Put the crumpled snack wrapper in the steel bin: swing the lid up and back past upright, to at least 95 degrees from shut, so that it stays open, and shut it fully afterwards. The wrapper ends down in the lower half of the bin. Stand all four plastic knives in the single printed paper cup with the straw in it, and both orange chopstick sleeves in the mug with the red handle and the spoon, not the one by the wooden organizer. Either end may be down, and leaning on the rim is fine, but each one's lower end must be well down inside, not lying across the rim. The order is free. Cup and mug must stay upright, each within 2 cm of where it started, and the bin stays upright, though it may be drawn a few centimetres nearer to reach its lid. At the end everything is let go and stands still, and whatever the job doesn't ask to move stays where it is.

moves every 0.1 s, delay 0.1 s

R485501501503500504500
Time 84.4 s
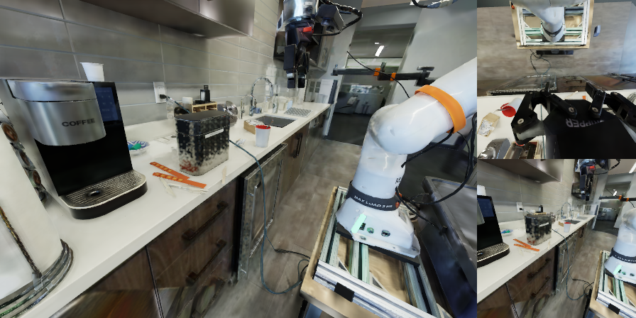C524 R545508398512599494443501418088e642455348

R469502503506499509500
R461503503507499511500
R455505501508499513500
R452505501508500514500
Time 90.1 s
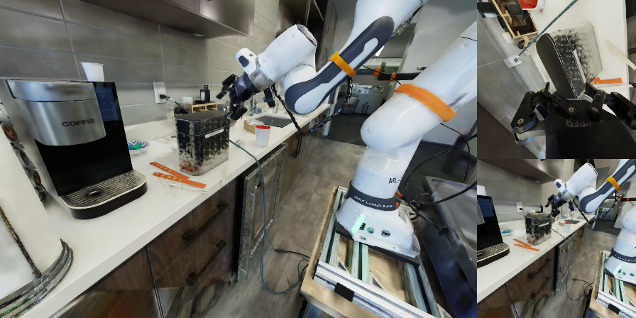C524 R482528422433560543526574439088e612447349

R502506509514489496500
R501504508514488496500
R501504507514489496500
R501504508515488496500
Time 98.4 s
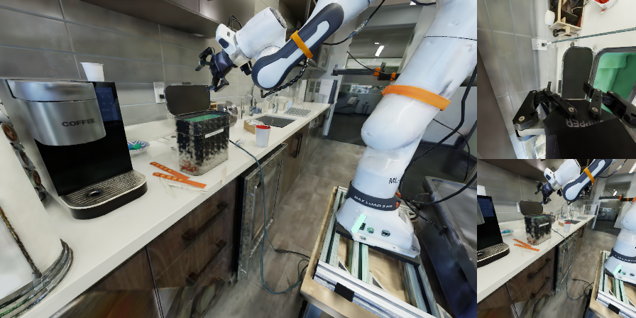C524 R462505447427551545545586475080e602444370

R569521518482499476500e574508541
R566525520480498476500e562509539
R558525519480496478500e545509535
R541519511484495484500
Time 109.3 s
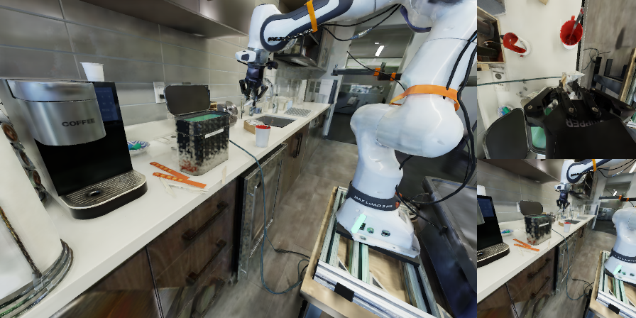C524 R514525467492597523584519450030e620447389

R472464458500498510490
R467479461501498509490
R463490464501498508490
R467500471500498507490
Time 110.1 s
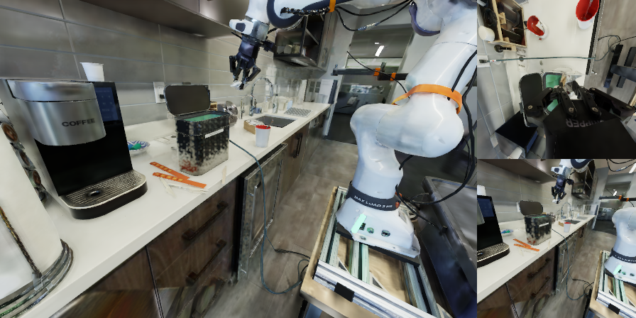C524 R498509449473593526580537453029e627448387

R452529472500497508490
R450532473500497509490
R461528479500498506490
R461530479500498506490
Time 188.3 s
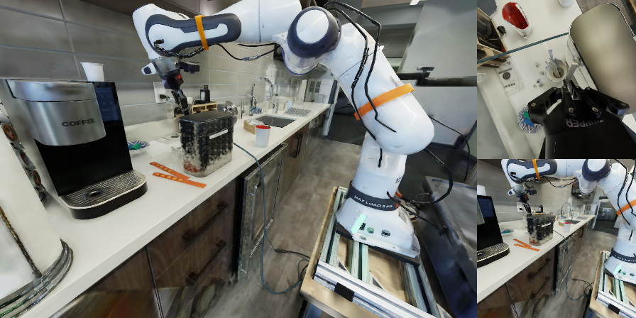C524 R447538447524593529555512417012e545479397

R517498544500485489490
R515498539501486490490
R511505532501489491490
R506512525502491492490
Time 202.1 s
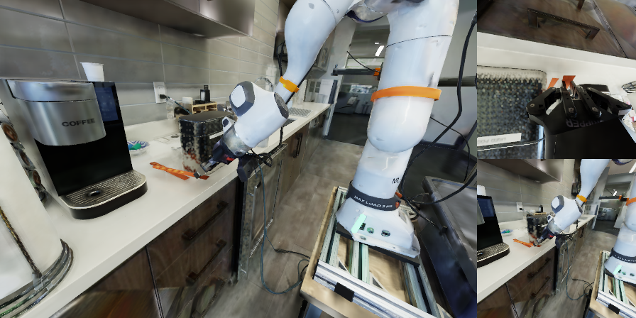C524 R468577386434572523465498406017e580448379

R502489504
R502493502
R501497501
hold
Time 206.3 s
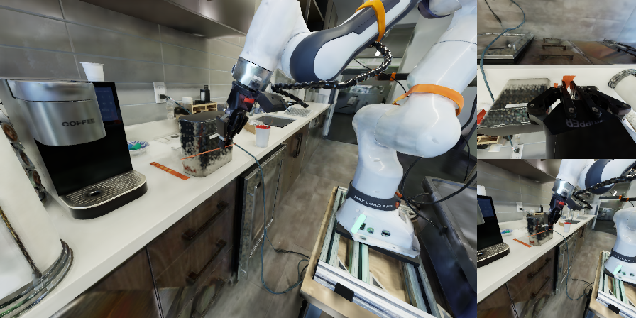C524 R493545374469595509450492414017e626446374

R553451509489504485490
R548454518490504487490
R544458530492504489490
R541460538493504490490
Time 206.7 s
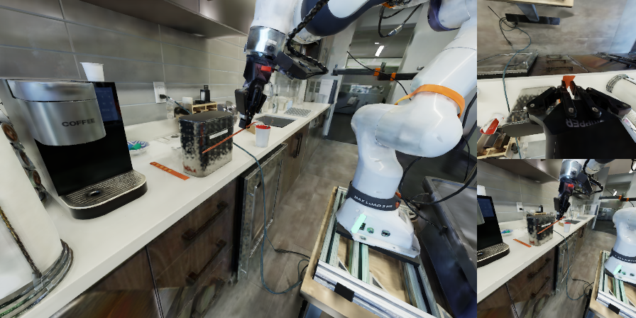C524 R506530377483599499445490417017e638450378

R535467542495503492490
R530472543497503494490
R526477542498502495490
R521484531499502496490
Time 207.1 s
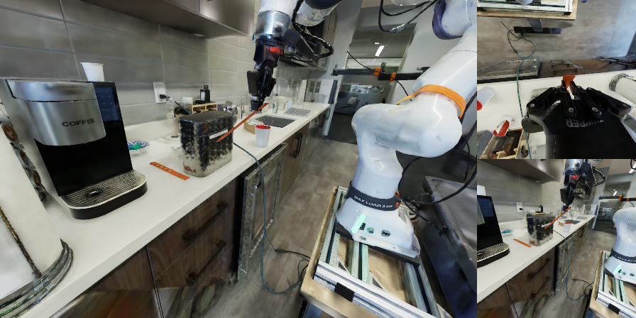C524 R515521389489599494443488419017e643453380

R520486533500502496490
R521486536500502495490
R523485543501502495490e499499491
R520487537501502495490e499498491
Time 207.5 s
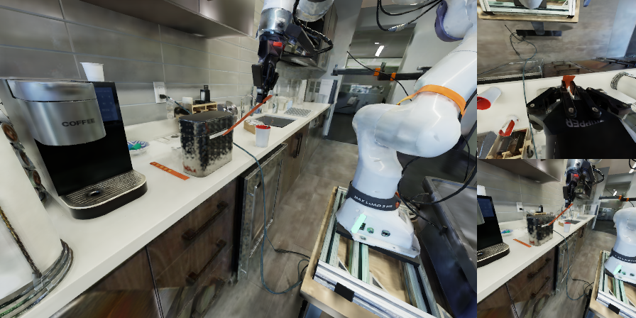C524 R518516398490599491442487419017e644453380

R520489540501502495490
R520490542501502493490
R521490547500502492490
R518492539501502493490
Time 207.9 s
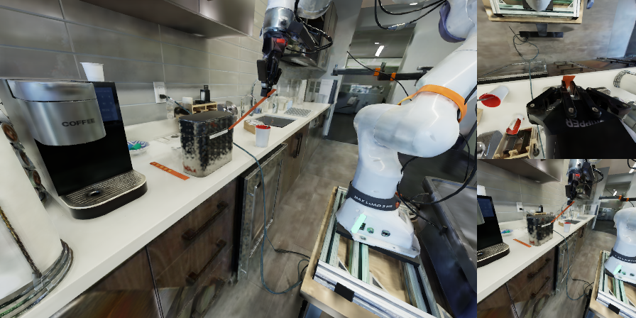C524 R523513409491599489441486420017e644453379

R517493540500502492490
R518494542500503492490
R520494547500503491490
R518495540500503492490
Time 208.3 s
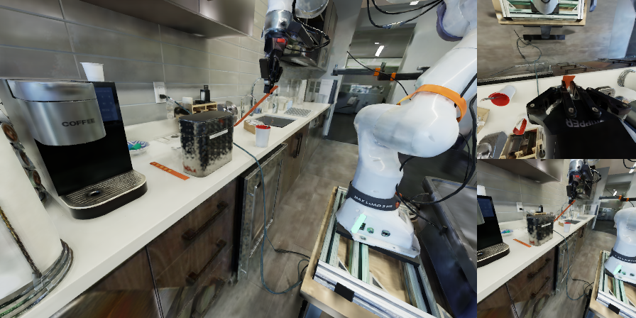C524 R527511420494599487440486421017e640452380

R518496541500503491490
R519497542499503490490
R520497547499503489490
R517497540499502490490
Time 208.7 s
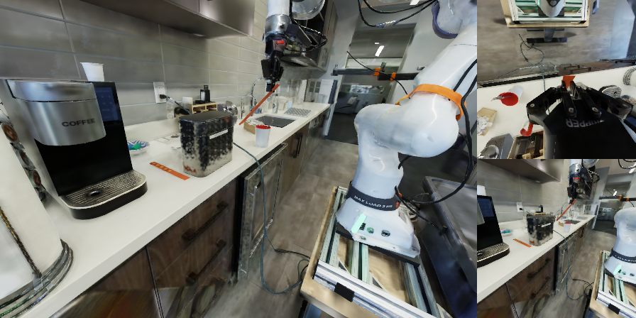C524 R530510431498599484438486423017e636450382

R517498541499502490490
R518498542498503489490
R520498546497503488490
R516497538498503490490
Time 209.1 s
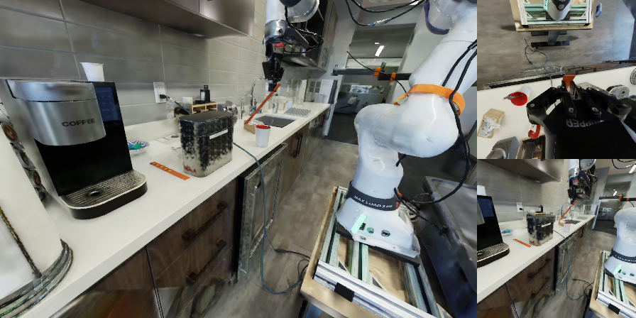C524 R535510443503598481436488424017e628448384

R514497538497503490490
R513496538496503490490
R514496541495503490490
R511496534496503491490
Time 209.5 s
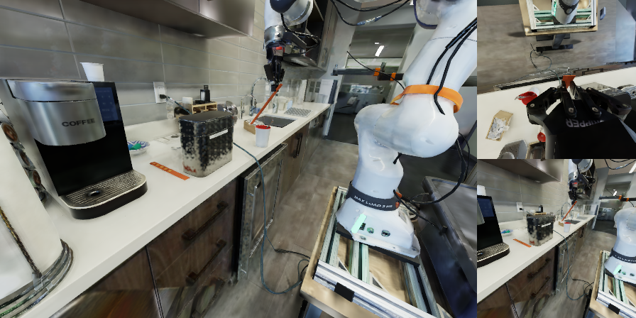C524 R540511455509597479434490425017e618446386

R511497535496503490490
R511496537495503490490
R513496542495503489490
R511497536496503490490
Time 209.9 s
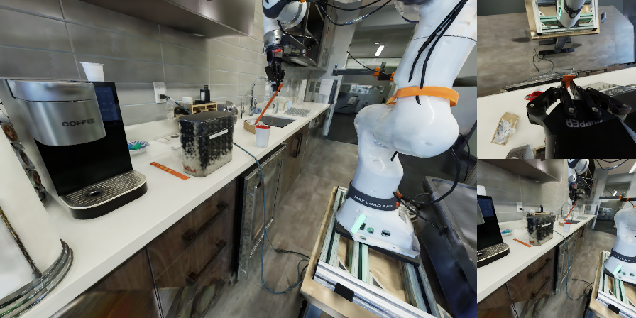C524 R543511466514596475433490427017e604446388

R511498538496503490490
R511499540495504489490
R514499545494504489490
R512500539495503490490e443533536
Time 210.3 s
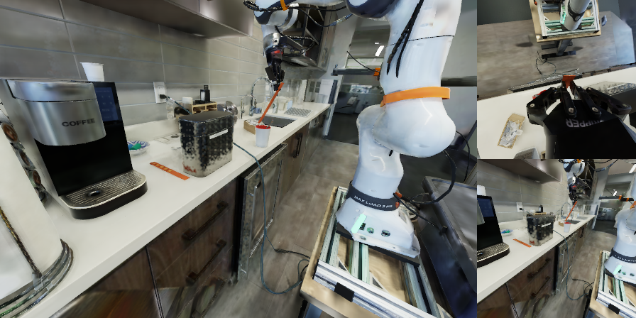C524 R546510477518594471431491428017e586449392

R512505541495503489490e450539545
R510508541495503490490
R508506535495503492490
R504514528496503493490
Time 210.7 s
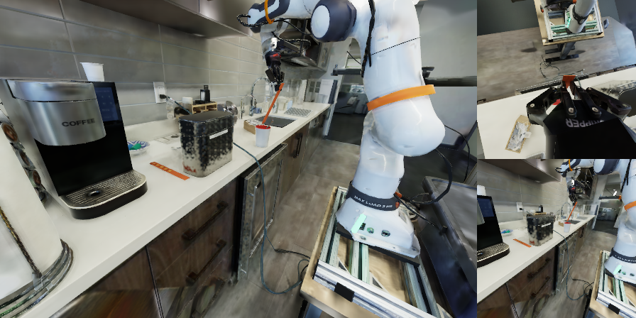C524 R550511489525591468429494430017e573458401

R499521521496503495490
R495528513497502496490
R493531509497502497490
R493533507498502498490
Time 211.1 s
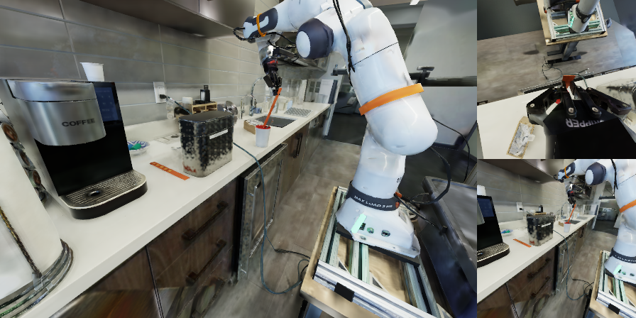C524 R550518495529589466429496430017e567466409

R493533508
R494532507499503500490
R496530506499503501490
R498522503499504501490
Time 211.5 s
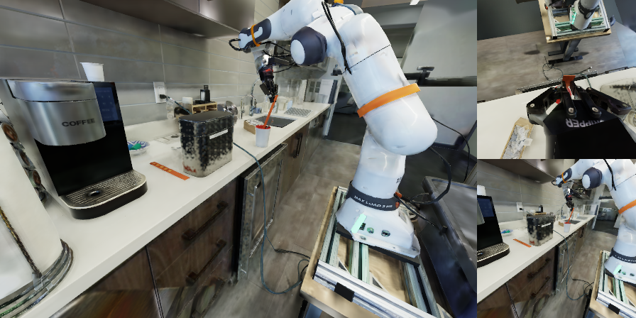C524 R547527497531589466429497429017e564469411

R499519502499504501490
R498517501499504502490
R498517501499504502490
R499514500499504501490
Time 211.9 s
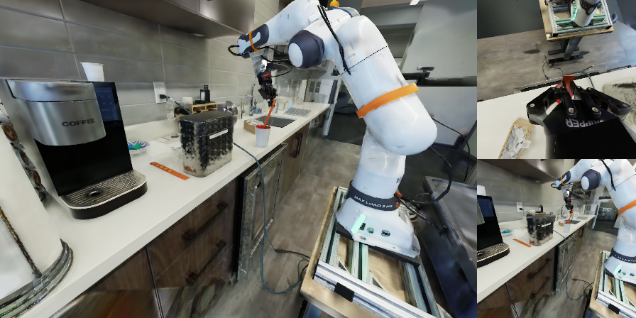C524 R546532499531589466430497429017e563471412

R500513500499504501490
R499513500499504501490
R499514501499504501490
R499514501498504501490
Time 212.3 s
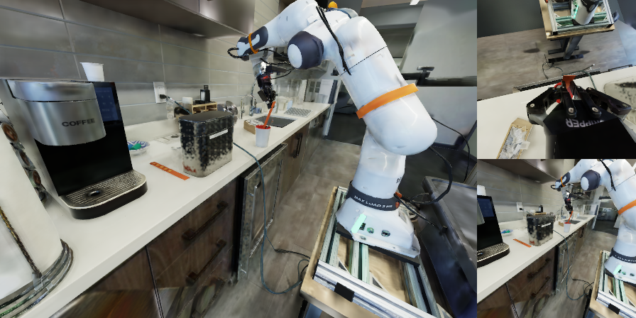C524 R545535499531589466430497429017e562471412

R499515501498504501490
R500512500499504501490
R501509500499504501490
R501506499499504501518
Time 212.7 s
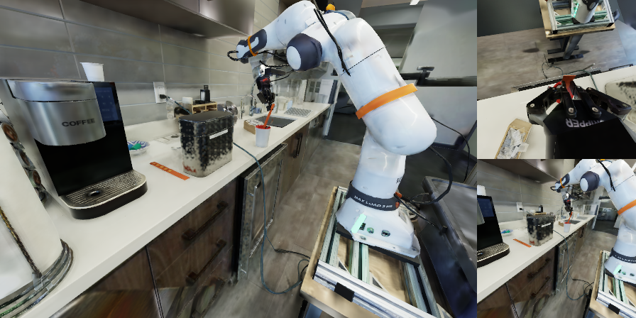C524 R545537500531589465430497429017e562472413

R501504499499504501518
R501504499499504501518
R501504499499504501510
R501504499499504501500
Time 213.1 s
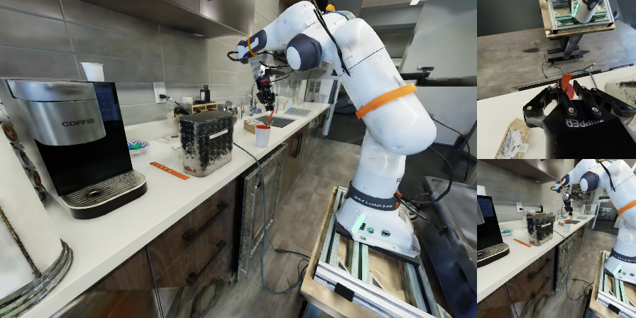C524 R545538500530589465429496429035e562472413

R500502498500504500500
R499500498
R498499497
R498498497
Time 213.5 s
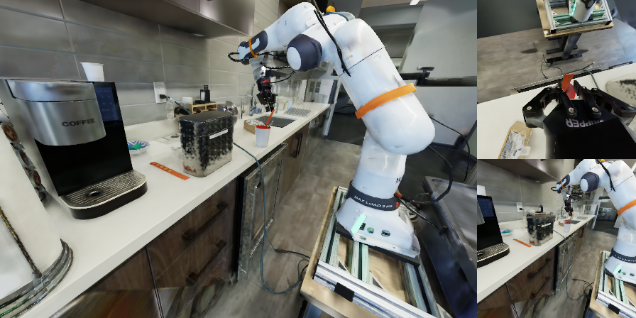C524 R545539500529589464427496432035e562473414

R499498498
R500498498
R500498498
R500498498
